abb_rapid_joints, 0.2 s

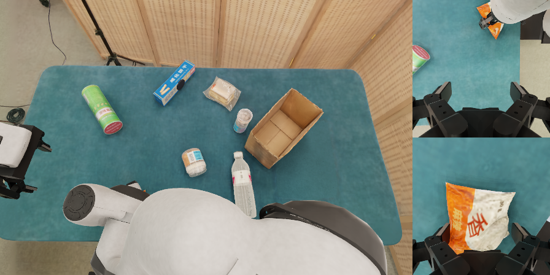R joints 35 31 27 -125 -28 149 96, 247 244 25, 1 -1 -100, -85 -53 0, 85. L joints 9 -39 13 -152 10 113 60, 310 391 296, -2 1 -100, -100 -1 2, 85. Camera 228 -4 817, 36 4 -93, 11 -99 0
T_ROB_R: MoveAbsJ [34.7,30.5,27.2,-124.5,-28.3,149.0,96.1], vmax, fine, tool0;
T_ROB_R: g_MoveTo 85.0;
T_ROB_L: MoveAbsJ [9.3,-38.6,13.3,-152.4,10.0,113.4,60.0], vmax, fine, tool0;
T_ROB_L: g_MoveTo 84.9;

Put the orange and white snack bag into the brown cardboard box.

T_ROB_R: MoveAbsJ [35.2,32.6,26.5,-122.7,-28.7,149.2,96.3], vmax, fine, tool0;
